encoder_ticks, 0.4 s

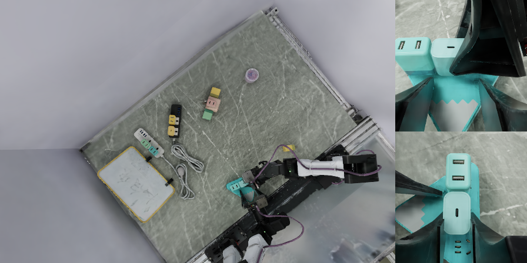R joints 56 95 38 24 -23 -3, 175 66 61, 12 86 -49, 96 -22 -16, 28. L joints -91 80 20 7 -69 -50, 142 75 57, 93 -23 -29, -25 -97 -1, 57. Camera 408 153 1347, 6 -5 -100, -61 -79 0
2686,3126,2486,2322,1786,2015,28,1007,2955,2273,2131,1261,1480,57

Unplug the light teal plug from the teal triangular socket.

2679,3095,2503,2351,1786,2015,12,1006,2967,2257,2091,1312,1490,58
